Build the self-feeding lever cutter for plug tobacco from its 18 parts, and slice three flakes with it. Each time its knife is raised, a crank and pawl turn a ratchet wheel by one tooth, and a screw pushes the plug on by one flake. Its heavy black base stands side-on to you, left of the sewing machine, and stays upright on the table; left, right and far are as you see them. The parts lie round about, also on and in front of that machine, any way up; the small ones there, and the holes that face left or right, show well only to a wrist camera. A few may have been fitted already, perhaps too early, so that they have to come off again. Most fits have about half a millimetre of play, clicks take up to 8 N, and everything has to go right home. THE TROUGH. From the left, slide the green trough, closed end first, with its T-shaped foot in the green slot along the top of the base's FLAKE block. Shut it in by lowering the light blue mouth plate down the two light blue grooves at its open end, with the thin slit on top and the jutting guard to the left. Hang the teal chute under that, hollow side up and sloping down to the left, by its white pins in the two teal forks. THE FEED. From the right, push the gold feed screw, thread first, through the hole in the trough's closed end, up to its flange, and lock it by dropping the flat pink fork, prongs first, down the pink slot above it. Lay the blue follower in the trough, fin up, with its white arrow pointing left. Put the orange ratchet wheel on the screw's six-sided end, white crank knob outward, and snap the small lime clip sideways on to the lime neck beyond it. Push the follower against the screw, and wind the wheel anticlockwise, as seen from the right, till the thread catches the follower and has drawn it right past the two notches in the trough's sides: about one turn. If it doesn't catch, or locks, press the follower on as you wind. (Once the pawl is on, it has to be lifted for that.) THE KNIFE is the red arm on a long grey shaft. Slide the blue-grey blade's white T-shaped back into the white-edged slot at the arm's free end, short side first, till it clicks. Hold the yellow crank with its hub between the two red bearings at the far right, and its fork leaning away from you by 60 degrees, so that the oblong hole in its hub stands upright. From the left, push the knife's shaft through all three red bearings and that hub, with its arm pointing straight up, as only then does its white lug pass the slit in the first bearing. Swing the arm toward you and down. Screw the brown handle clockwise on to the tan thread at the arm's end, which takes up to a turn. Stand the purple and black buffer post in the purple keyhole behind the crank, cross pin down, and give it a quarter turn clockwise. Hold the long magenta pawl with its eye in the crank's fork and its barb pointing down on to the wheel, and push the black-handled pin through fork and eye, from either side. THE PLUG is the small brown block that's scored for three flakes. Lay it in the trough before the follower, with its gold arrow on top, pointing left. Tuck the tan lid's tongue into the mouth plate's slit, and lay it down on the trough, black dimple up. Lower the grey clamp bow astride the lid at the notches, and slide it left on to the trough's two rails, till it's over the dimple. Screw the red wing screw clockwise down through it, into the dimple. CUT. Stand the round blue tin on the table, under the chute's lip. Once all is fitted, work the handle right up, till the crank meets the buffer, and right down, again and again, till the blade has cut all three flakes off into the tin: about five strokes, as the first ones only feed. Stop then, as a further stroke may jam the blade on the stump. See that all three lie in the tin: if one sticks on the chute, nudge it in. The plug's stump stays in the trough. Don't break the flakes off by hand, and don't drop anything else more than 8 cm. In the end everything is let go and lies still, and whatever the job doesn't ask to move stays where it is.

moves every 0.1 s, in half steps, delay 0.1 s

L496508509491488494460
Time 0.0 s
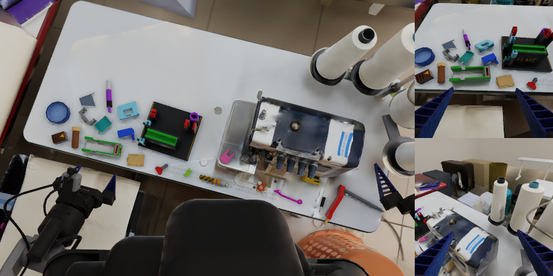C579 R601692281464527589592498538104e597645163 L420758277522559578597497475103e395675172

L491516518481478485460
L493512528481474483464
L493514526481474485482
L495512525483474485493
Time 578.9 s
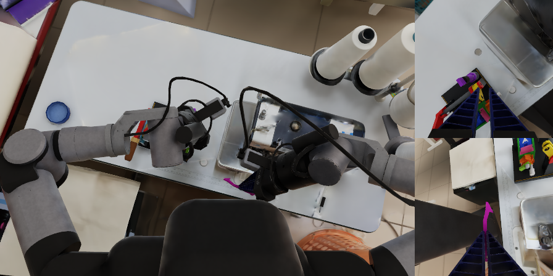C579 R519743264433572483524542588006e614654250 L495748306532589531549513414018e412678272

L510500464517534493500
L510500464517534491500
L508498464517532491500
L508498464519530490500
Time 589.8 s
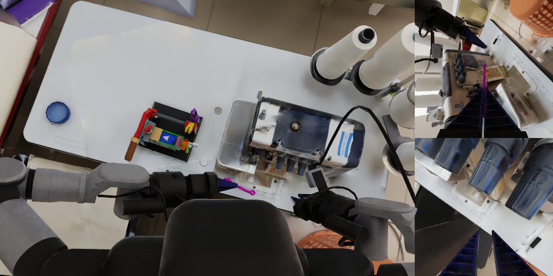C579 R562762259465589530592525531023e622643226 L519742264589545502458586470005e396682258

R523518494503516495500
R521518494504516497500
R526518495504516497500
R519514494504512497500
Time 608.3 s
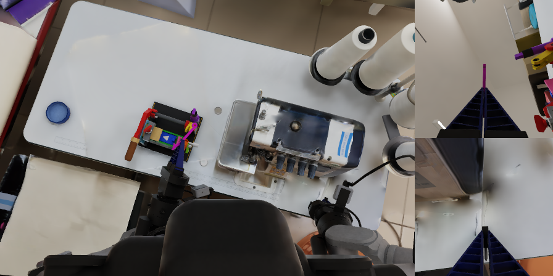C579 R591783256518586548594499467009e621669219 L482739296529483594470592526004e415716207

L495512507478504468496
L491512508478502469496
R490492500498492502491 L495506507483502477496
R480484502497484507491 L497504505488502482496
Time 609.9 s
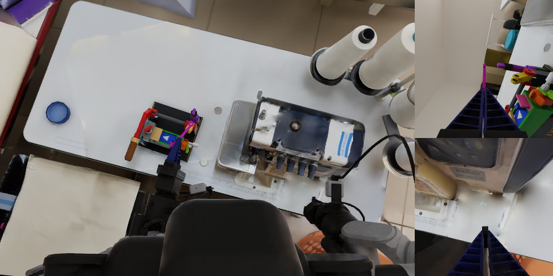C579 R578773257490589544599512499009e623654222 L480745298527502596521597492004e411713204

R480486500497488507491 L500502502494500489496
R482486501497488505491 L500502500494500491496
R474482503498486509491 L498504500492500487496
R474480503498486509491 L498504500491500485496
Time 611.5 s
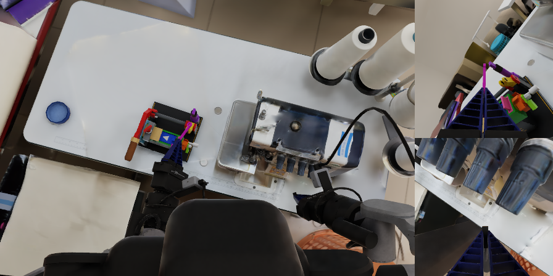C579 R560760260458585531589533531009e621641225 L479749298526514596552581474004e410712201

R476482511501492508491 L502500500494498489496
R477482508499492508491 L500502500494500491496
R478480510500492510491 L500500500496500491496
R478482512503494507491 L500502500496498491496
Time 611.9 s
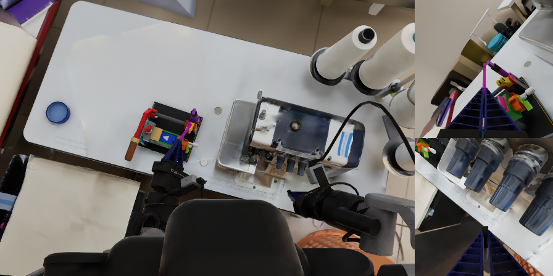C579 R555756262451582528585538536009e621640226 L479749298526516595558576471004e410712201

R476486513503496506491 L502502500494498491496
R471484509501494506491 L502500500494498491496
R473484507503494506491 L500498500496500491496
R473484509503496506491 L500500500496500491496
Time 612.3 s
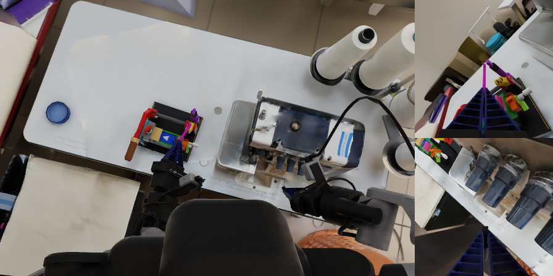C579 R551753264448580528583540540009e621640227 L480750297526518595563571469005e410712200

R471484507501494506491 L500502500496498491496e505500485
R469484508501494506491 L502502500494498491496e509500482
R473486507503496506491 L500502500495498493496
R473488509501494504491 L500498500497500493496
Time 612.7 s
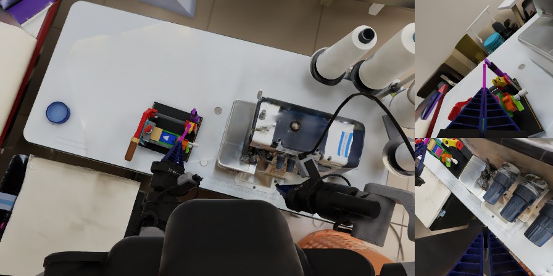C579 R546750265444578528580542543009e621640229 L479751297526520595568566468005e410711198

R471490509500494502491 L500500500496500491496
R470492512500494502491 L500502500496498491496
R469492510500492502491 L500502500496498491496
R472492511500492502491 L500502498494498491496e509498482
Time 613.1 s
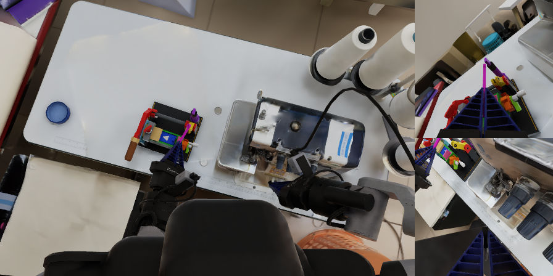C579 R541749267442577525577543547009e620642232 L480751297526521594572560467005e411711197

R472492511500494502491 L500500498494498491496e510498478
R472494511500494502491 L500500500496498491496
R472492511500494502491 L500500500497500493496
R472494513502492500491 L500502500497500493496
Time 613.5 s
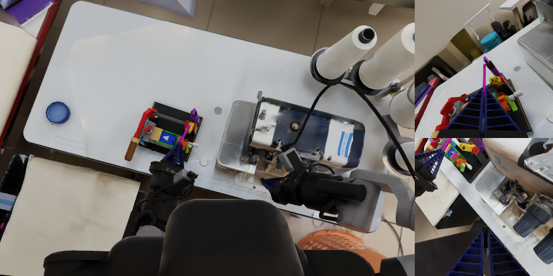C579 R535747269440577522575544550009e620644236 L480752296526523594576555465005e412711195

R472494513502492498491 L500500500496498491496e511498482
R470494514500492498491 L500502500496498491496e516498475
R470494512500492498491 L500500498496498491496
R470494514502492498491 L500500500497498493496
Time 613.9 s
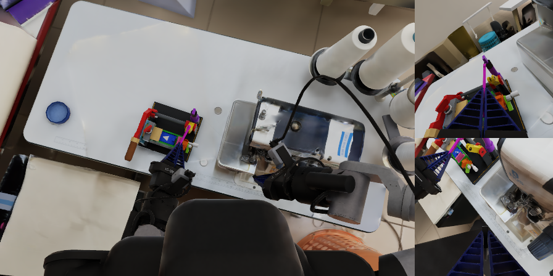C579 R530747271440578519573543553009e618647241 L480753296527524593580549465005e413711192

R470494514502492500491 L500500500496498491496
R472496513502492500491 L500500500496498491496e516498477
R474496513502492498491 L500502498496500491496e521498472
R472494513502492498491 L498502498494498491496
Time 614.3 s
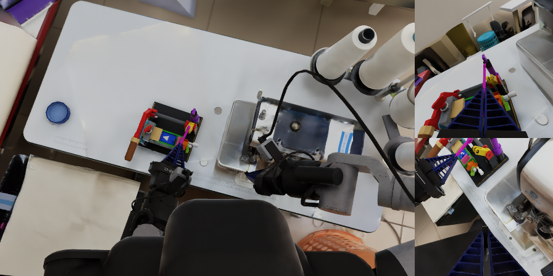C579 R524746274440579516570541558009e616650247 L480753296528526593583542464005e415710190

R470494514504492497491 L498500500497498493496
R472494513503494495491 L502498500496498491496
R472492513503494495491 L500502498497498493496e527496471
R470492514505492495491 L500500500496498491496e536496463
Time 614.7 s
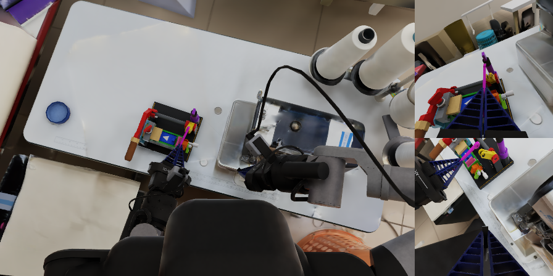C579 R519745276442580515569538562009e613652253 L480754295528527592586535464005e417710187

R470494514505492495491 L496502499496498491496
R470492514506492497491 L498500500497498493496
R472492513504492497491 L500500498497498493496e528496476
R474496515505494495491 L500500498496498491496e539494468
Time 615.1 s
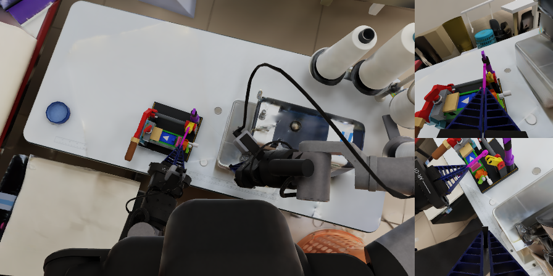C579 R514744278444582514566534567009e609655258 L480754295528528592589529464005e422709182

R475496517507494495491 L496502499496496491496
R472496515507492497491 L496502501496498491496
R473496519507494497491 L500502498496498491496
R473496519507494495491 L500500498497498493496e532494478
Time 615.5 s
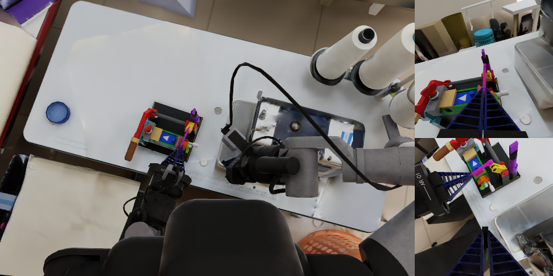C579 R509744281446583515565529571009e605656263 L480755294528529591591522465005e426709179

R473496517507494495491 L500500498496498491496e540494474
R473496517507494497491 L496500499496496491496
R476496515506494497491 L496500501499498492496
R477498519506494497491 L500500500499498492496
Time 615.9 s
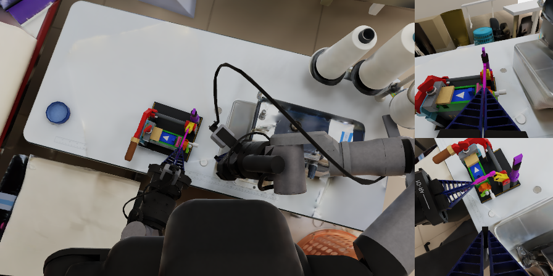C579 R504744284449584517562523575009e599658269 L480756294529530591593514466005e430708176

R477500520507494497491 L500504498497498493496
R478502522507494497491 L500504498496498491496
R478502522507494497491 L500502498496498491496e519496490
R478504522507494497491 L500502498496498491496e520496488
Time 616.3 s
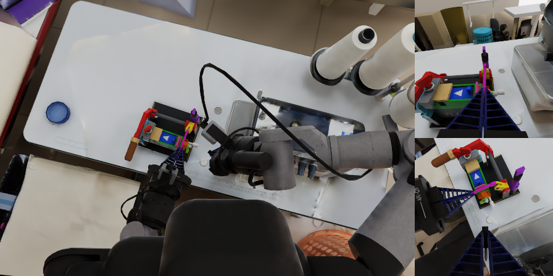C579 R500744288450585518560518578009e594659272 L480756293529530591594509467005e431708175

R477504520508494499491 L498502498496498491496
R480502522507494497491 L498500498499498492496
R481504520506494497491 L500500500499498492496e506498497
R481504520506494497491 L498500498
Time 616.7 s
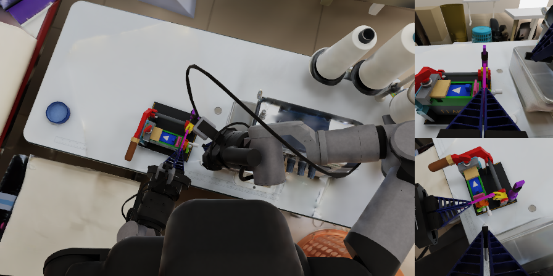C579 R495745293451585521557512582009e589661276 L480757293530531590595501468005e433707174

R481506520506494497491 L498500500
R479506520506494497491
R481508520506494497491
R481508520506494497491
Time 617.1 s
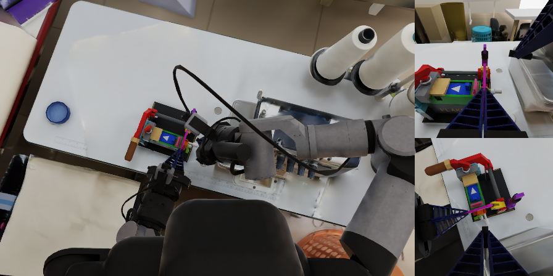C579 R491746297452585522553508584009e584662278 L480757293530531590595500469005e434707174

R482508522507494497491
R482506522508494499491
R483506519506494499491
R481508520506494497491
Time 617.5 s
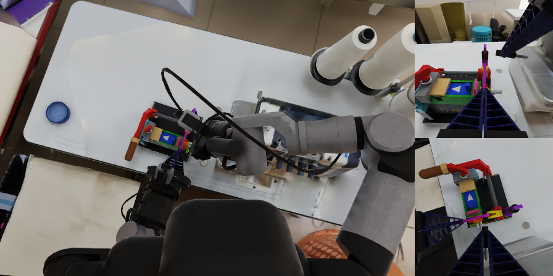C579 R488748302452584525550503587009e580663280 L480757293530531590595500468005e434707174

R479508518506494497491
R479508518506494497491
R479508520507494497491
R477508520508492499491
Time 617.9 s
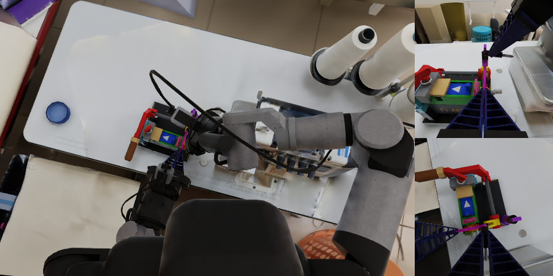C579 R484749305453584526547499588009e576664281 L480757293530531590595500468005e434707174

R479508518508492499491
R479508520507494497491
R481508518506494497491
R481512516506494497491
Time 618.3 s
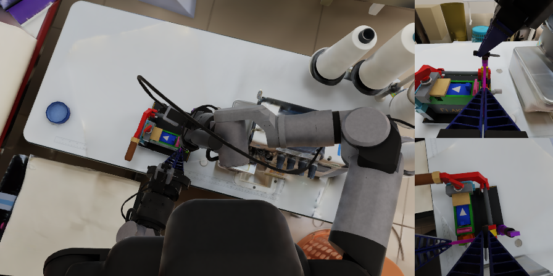C579 R480751310453584528542493591009e570665283 L480757293530531590595500468005e434707174

R480514514506494497491
R478514512506492497491
R480514512507494497491
R479514510506494497491
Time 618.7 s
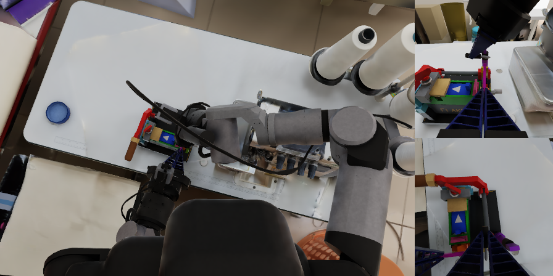C579 R476753312453583530538489592009e566666283 L480757293530531590595500468005e434707174

R483514507504494497491
R486510511504496497491
R485508509504496497491
R487508506504496499491
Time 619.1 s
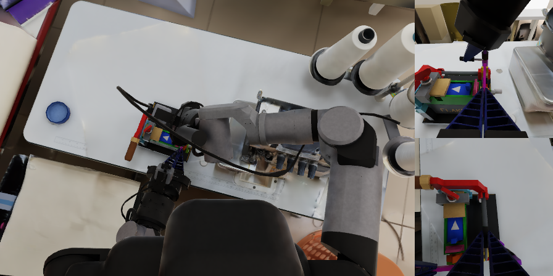C579 R473756314454584531534485593009e562668284 L480757293530531590595500468005e434707174

R489508504504496499491
R491508504
R491508498502496498491
R495508493504496497491
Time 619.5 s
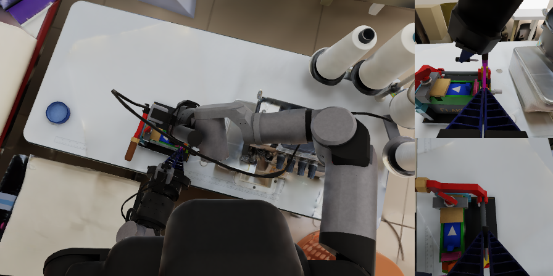C579 R471757315454583532533483593009e559669284 L480757293530531590595500468005e434707174

R496508491
R496508491
R496508491502498498491
R499508492
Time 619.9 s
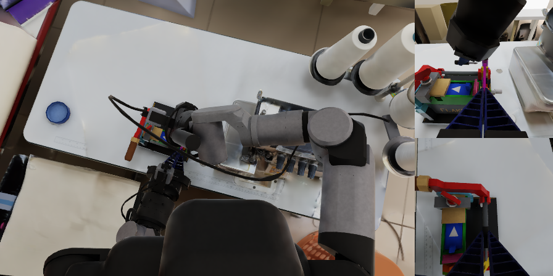C579 R470758315455583533531480593009e558670283 L480757293530531590595500468005e434707174

R498506490
R498506490500498498491
R496506491
R497506493502498498491
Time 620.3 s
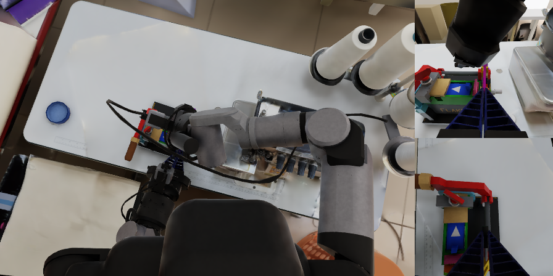C579 R470759313455583533530480593009e557670283 L480757293530531590595500468005e434707174

R499506494
R499506492
R499506492502498498491
R497506493
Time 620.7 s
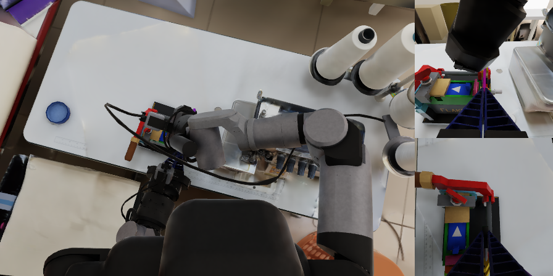C579 R470760313456583534529478593009e557671283 L480757293530531590595500468005e434707174

R497506493
R499506492
R499504496
R499504496
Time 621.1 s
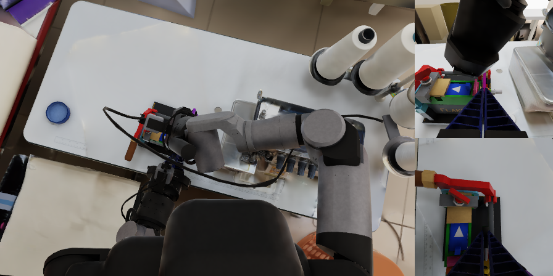C579 R469761312456583534529477593009e556672283 L480757293530531590595500468005e434707174

R499502496
R499502496
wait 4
R504500497500502500491 L500502502
R507500497500504502491 L501506504498500500496
R506498499 L501504504
R506498501 L502506502
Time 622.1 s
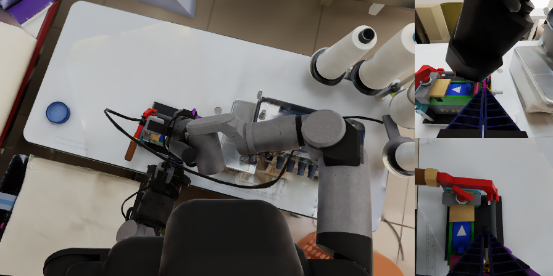C579 R470761311456583534530478593009e557672283 L480757293530531590595500468005e433708174

R506498501 L502506502
R506498501 L502506502
R502498502 L500504502
L500506502
